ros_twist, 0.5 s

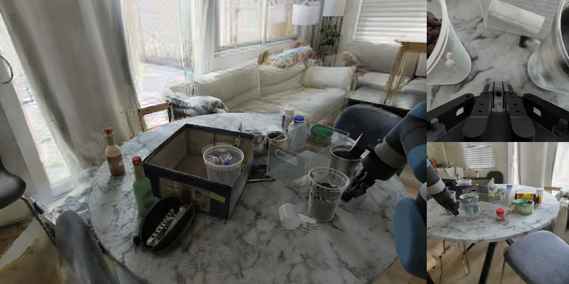R 353 -134 36, 39 11 -92, 26 -97 -1, 10. Camera 107 520 520, 71 -53 -46, -61 -79 -3

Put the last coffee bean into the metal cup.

twist: {linear: {x: -0.071, y: -0.030, z: 0.196}, angular: {x: -0.02, y: 0.05, z: 0.00}}
gripper: {position: 0.000}
